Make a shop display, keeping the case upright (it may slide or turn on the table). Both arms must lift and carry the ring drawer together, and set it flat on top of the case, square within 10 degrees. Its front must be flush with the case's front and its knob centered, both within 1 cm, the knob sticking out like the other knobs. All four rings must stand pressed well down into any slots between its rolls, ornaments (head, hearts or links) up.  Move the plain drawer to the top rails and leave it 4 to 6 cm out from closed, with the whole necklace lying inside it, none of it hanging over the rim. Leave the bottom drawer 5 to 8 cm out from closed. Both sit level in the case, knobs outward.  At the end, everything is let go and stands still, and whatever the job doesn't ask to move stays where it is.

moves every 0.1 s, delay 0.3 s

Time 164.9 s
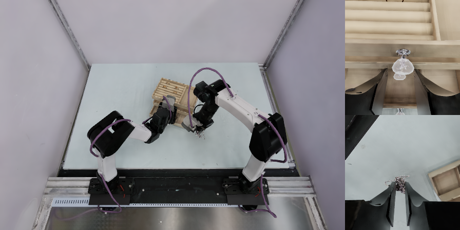C559 R524701350460584464431499573015 L495721394533533588594499466040

L500500500500500500460
L500500500500500500460
L500500500500500500474
L501500500500500500483
L500499500500499500483
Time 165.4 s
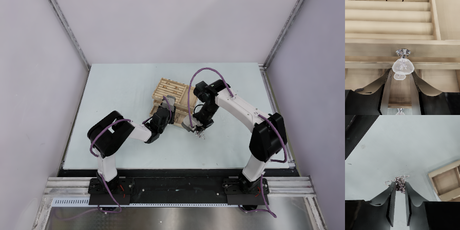C559 R524701350460584464431499573015 L495721394533533588594500465023

L500497501501499499483
L496498492
L492498483501499499490
L487499471500498499490
L481500461
L479501456499497500490
L478501456499497500490
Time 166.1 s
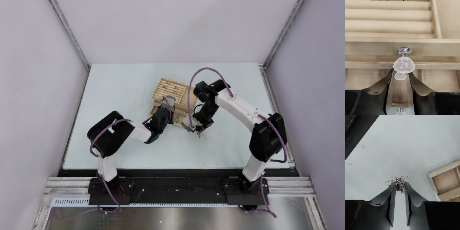C559 R524701350460584464431499573015 L495721393533533588594500465018

L478502457499496500490
L476502457499496500490
L477502457499496500490
L478501458499497499490
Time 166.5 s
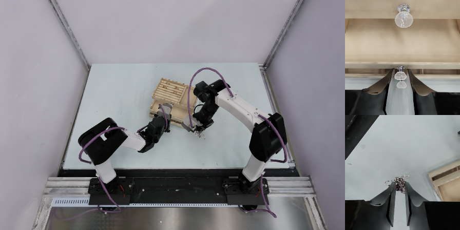C559 R524701350460584464431499573015 L490721381533534588594500465018

L480503463499497500490
L482504467499498501490
L486503473499499502490
L488501477499501503490
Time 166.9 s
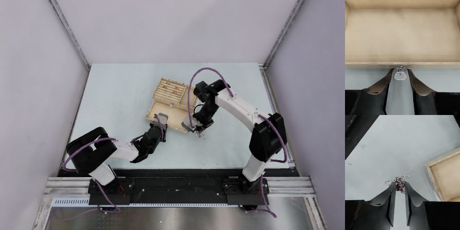C559 R524701350460584464431499573015 L486722369533535587593501464018

L492493484501503502490
L492487489502504502490
L493483496503503500490
L496481500504503499490
